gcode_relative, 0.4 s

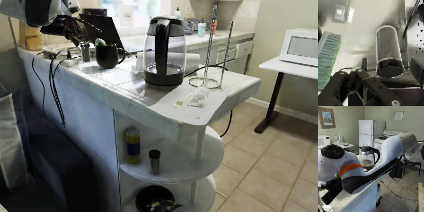R 697 550 87, 56 8 -82, -15 99 0, 68. Camera 28 -373 281, 75 50 -43, 57 -82 3

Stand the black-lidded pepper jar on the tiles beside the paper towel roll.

G91 G1 X6.9 Y1.3 Z-10.5 A0.0 B0.0 C0.0 S68.1
